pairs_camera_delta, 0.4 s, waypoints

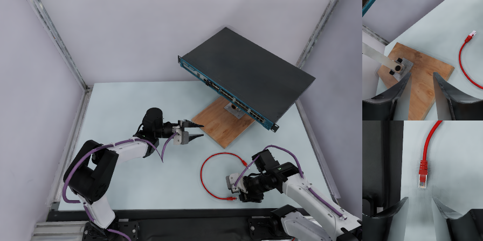R 238 291 851, -54 52 66, -9 -81 57, 33. L 75 39 852, 100 3 2, -3 100 7, 29. Camera 925, -3 -56 -83

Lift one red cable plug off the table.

R: position x=-20 y=+18 z=+28 rotation rx=+0.6 ry=+2.2 rz=+3.6 grip=-4 | L: position x=+0 y=-2 z=-1 rotation rx=-0.1 ry=+0.0 rz=-0.2 grip=+1
